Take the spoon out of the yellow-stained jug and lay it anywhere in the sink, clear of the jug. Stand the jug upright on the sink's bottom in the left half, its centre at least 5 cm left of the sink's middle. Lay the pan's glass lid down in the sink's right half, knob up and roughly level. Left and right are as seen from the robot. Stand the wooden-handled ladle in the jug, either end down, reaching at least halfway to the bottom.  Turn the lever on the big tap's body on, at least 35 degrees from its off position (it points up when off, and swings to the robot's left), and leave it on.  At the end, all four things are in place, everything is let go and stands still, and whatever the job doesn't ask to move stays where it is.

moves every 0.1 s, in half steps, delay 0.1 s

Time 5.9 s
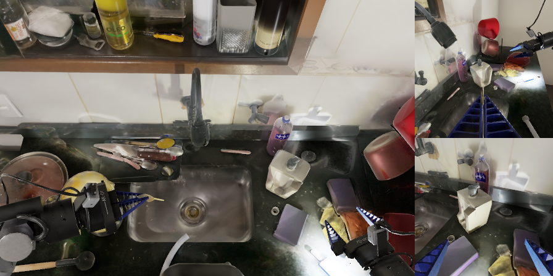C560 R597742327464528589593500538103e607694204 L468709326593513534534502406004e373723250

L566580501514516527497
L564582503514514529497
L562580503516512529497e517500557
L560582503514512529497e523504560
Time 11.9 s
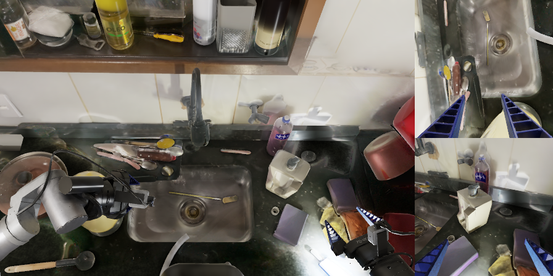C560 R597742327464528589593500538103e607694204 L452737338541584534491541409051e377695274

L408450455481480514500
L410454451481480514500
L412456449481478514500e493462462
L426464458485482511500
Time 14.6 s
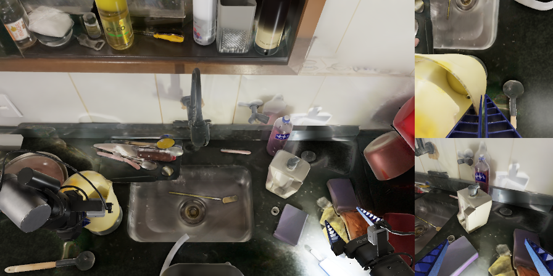C560 R597742327464528589593500538103e607694204 L422743320526596512509511401006e373681256

L536436493
L555446484
L539470487
L514486501
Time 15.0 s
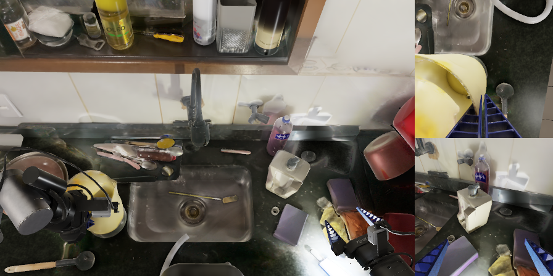C560 R597742327464528589593500538103e607694204 L429734317526596512509510401006e374683260

L500496504
L500496504
L500496502
L500496502
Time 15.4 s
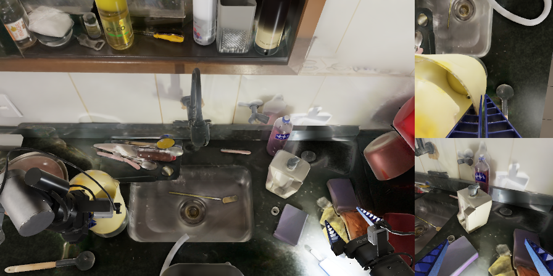C560 R597742327464528589593500538103e607694204 L430733316526596513509511401006e374683261

hold
hold
hold
L536500495
L569502488500502502495
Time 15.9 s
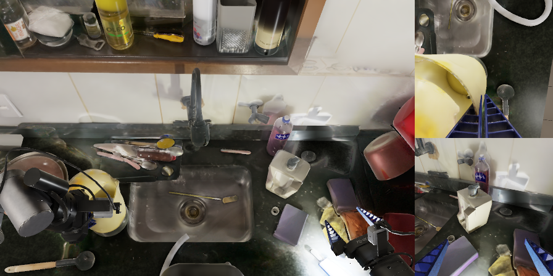C560 R597742327464528589593500538103e607694204 L431732317526596513510511401006e375684263

L602512496502502502495
L615520509502494504495
L614530521500486502495
L603536534500480502495e575504588
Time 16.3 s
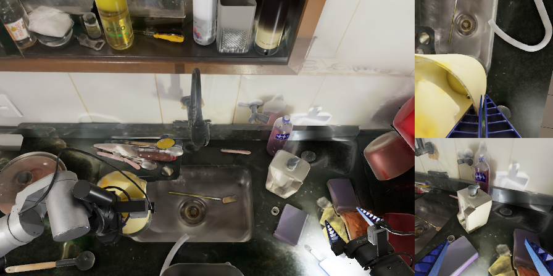C560 R597742327464528589593500538103e607694204 L451735318525596515515512402006e383691281

L590540541500474502495e572498571
L580542546500470502495
L564546547500464502495
L554546548500460502495
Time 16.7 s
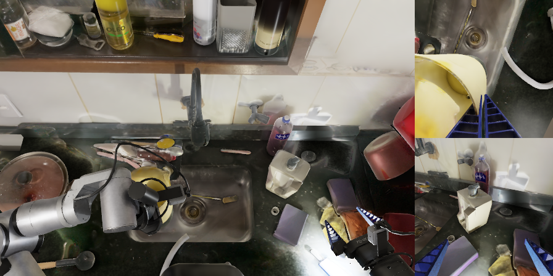C560 R597742327464528589593500538103e607694204 L470744327521596521536512407006e398693297

L536546547500456502495e553500530
L522544546498454500495e544496521
L507546542500460502495
L503548532500466502495
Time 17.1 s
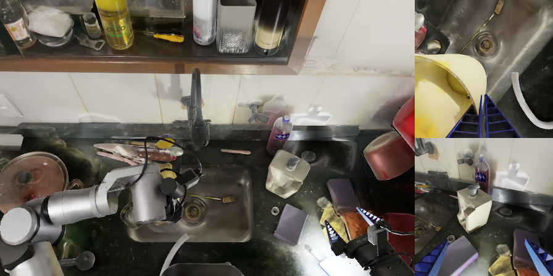C560 R597742327464528589593500538103e607694204 L477753337513596526564512424006e408694303

L491546513498480502495
L482544497498492502495
L481544493
L485546493
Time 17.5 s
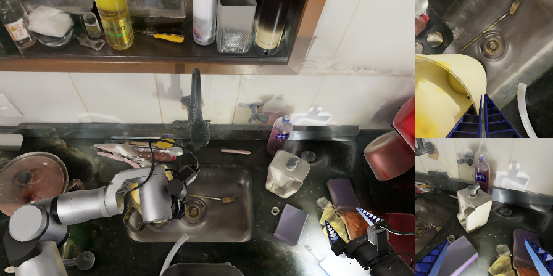C560 R597742327464528589593500538103e607694204 L476762339510596527573512432006e410698304

L492544497
L494542496
L496526498
L498510496
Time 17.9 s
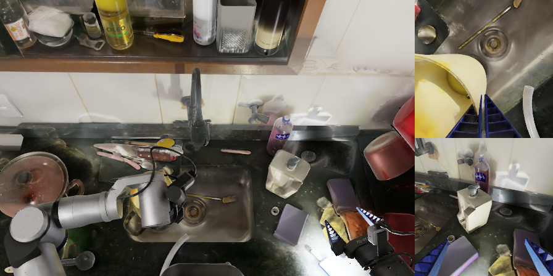C560 R597742327464528589593500538103e607694204 L475769339509596527573512433006e408702303

hold
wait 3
L498506500
L498510500
L498508498500498500531
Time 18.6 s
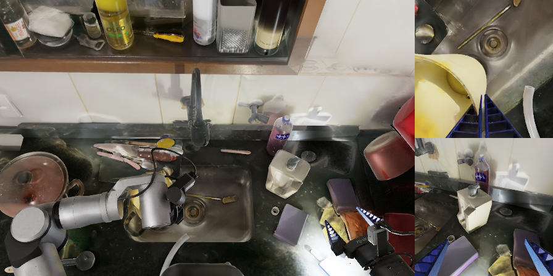C560 R597742327464528589593500538103e607694204 L475770339509596527573512432006e408702303

L496508496500498500531
L496506496498500502522
L498504496498500502505
L500504498
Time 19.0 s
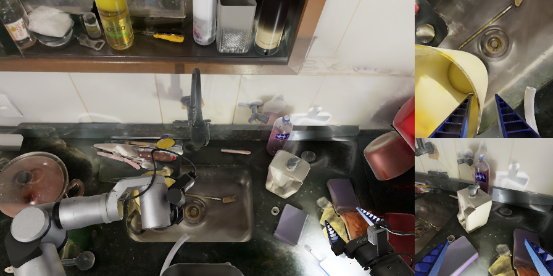C560 R597742327464528589593500538103e607694204 L474771339509596528573513433035e408702303

L498504498
L500504498
L497472490
L495440482
L489420487
L483420487
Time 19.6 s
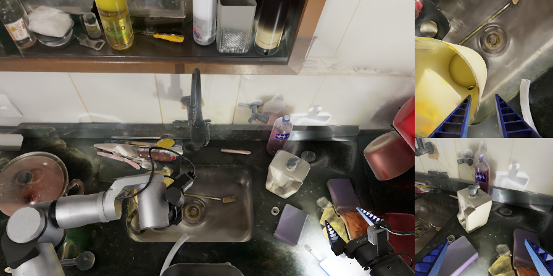C560 R597742327464528589593500538103e607694204 L473764336508596527573512433035e407699302

L456440502502496496508
L433458513504494496508
L405472520502490496514
L393476523502488494510
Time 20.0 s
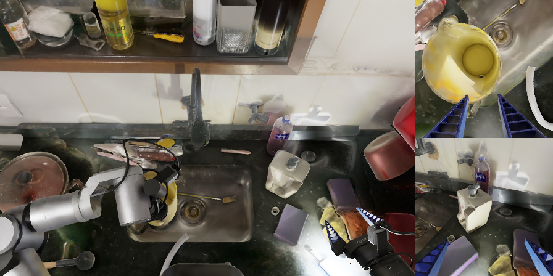C560 R597742327464528589593500538103e607694204 L462753337509596528575512435044e398693296

L384480527502486494515
L384480527502486494511
L384482527502484494516
L384482527502484494511
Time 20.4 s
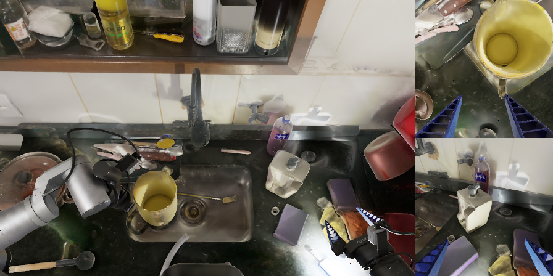C560 R597742327464528589593500538103e607694204 L438749342511595530581509442063e384689282

L384486525502484494506
L382488525504484494500
L381494523503482492500
L383498521503480492500
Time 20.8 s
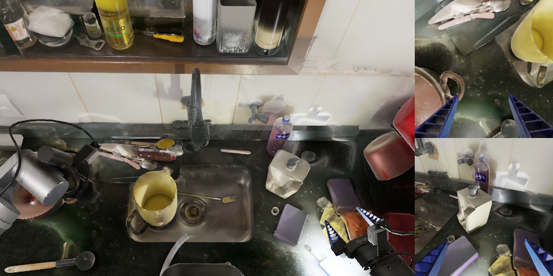C560 R597742327464528589593500538103e607694204 L414746347512594532587506450071e377686270

L381502518504480494500
L381504514506482494500
L378506510506482494500
L376506506506482496500e493510483
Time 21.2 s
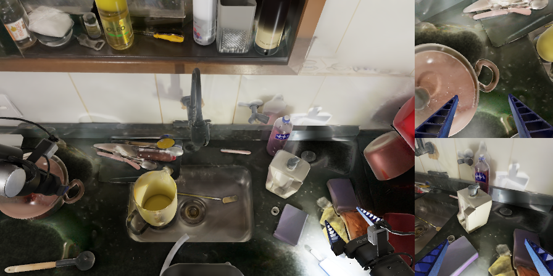C560 R597742327464528589593500538103e607694204 L390746350513592537592503461071e374684263

L398504504504486496500e493512491
L422502502504490496500
L460500501502494498500
L486500499
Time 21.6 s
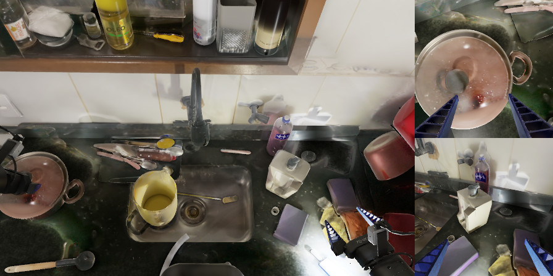C560 R597742327464528589593500538103e607694204 L372747351512590541595501469071e373685261

hold
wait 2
L479512510502498500500
L459526519504496498500
L458536521502494498495
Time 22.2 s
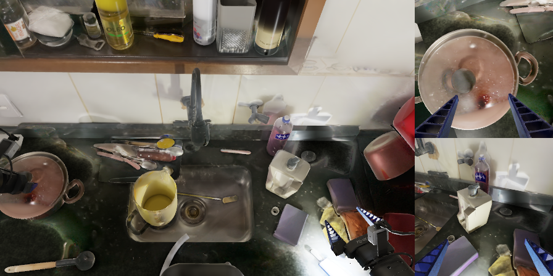C560 R597742327464528589593500538103e607694204 L368749353512590542595501470071e373687262

L466538523502494498495
L482536524
L490536521
L499534518
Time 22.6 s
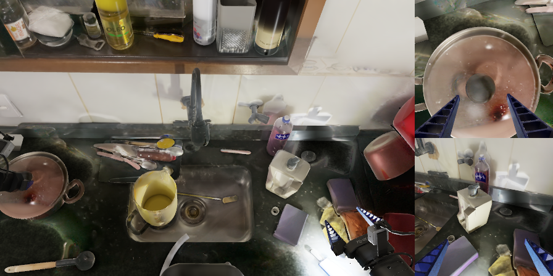C560 R597742327464528589593500538103e607694204 L363756357512589543596500473067e374692267

L501534516
L501520510502500500460
L500506502500498500460
L498498500500500500460
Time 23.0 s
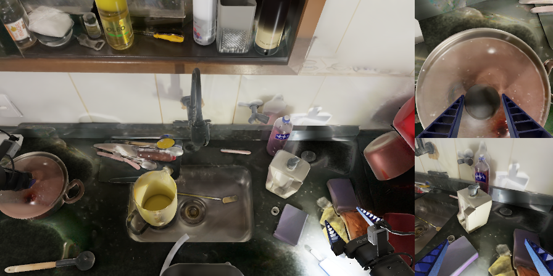C560 R597742327464528589593500538103e607694204 L363762360512589544596500473047e375696270

L500498500500500500460
L500498500500500500460
L500498500500500500460
L506474502
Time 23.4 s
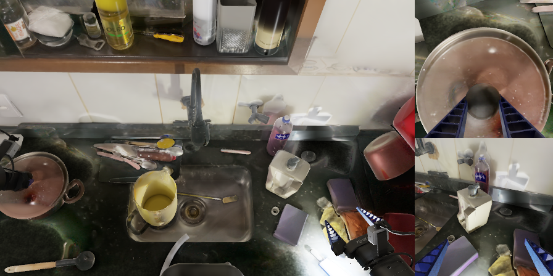C560 R597742327464528589593500538103e607694204 L363762360512589543596500473041e375695269

L512448501
L538438503
L560446503
L546470502
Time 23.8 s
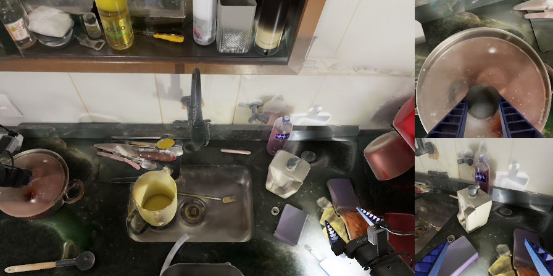C560 R597742327464528589593500538103e607694204 L368754359511590543597500475041e375692268

L514486503
L498494502
L498494502
L498494504
L498494504
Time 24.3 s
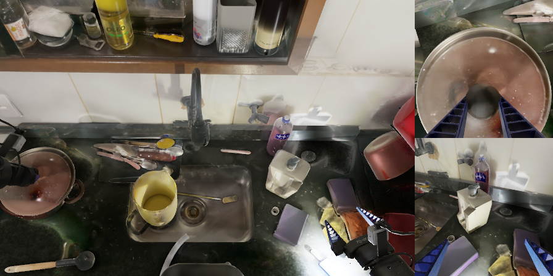C560 R597742327464528589593500538103e607694204 L372752359512590543596500473041e375690267

L500494504
L502496502
hold
hold
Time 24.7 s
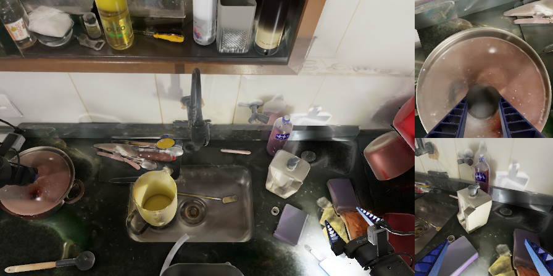C560 R597742327464528589593500538103e607694204 L371751359512589543596500473041e374690267

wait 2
L534494495500504500490
L568488493500508500490
L603486488500514500490
L619484484502518500490
L631482484502520500490
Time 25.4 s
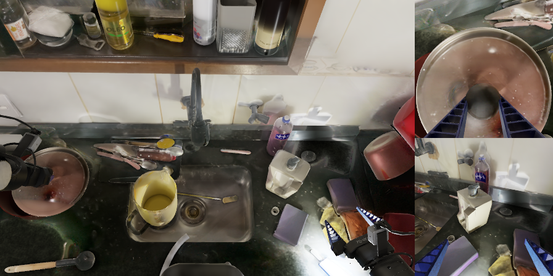C560 R597742327464528589593500538103e607694204 L387748358515589543595500468041e374688266

L629484480500518502490
L631484480500518500490
L629486478500518500490
L628488476500516500490e513528541
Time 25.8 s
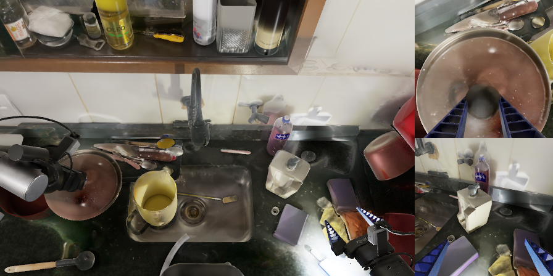C560 R597742327464528589593500538103e607694204 L413745353519589541591500458041e375688268

L628488474502516500490e520534551
L630490472502518500490
L628490472500518500490
L628492470500518500490
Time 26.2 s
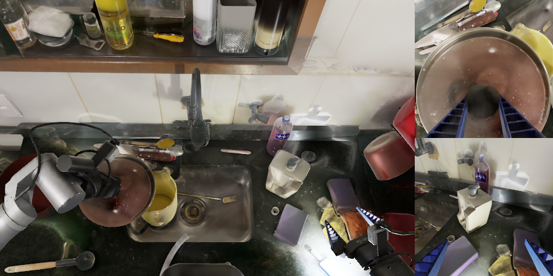C560 R597742327464528589593500538103e607694204 L440743348524589539586500448041e380693278

L626496468500516502490
L626500464500516502490
L625500462500516500490
L623502462500516500490
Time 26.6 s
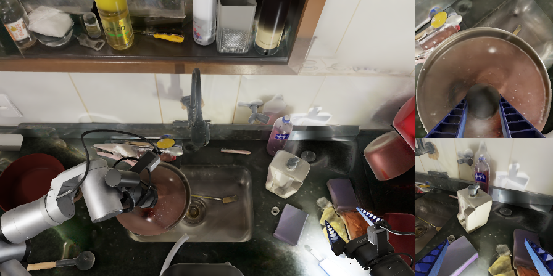C560 R597742327464528589593500538103e607694204 L466741341528589536580499440041e392696292

L623504462502516502490e589510559
L622512466502516502490
L624518468500516502490
L619532482498514502490
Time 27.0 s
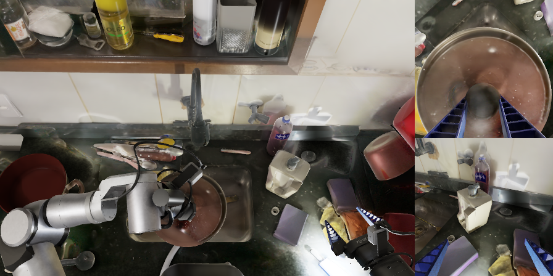C560 R597742327464528589593500538103e607694204 L492743334532589533573500431041e410698304

L614544493500514500490
L586564517500510502490
L561576533498508502490
L519592559
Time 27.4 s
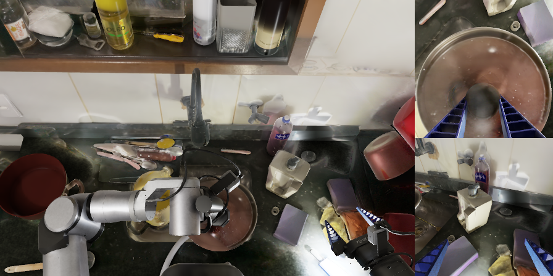C560 R597742327464528589593500538103e607694204 L513752335535589531566500425041e427702309

L494604573498502500490
L476608570
L475604558
L481602538
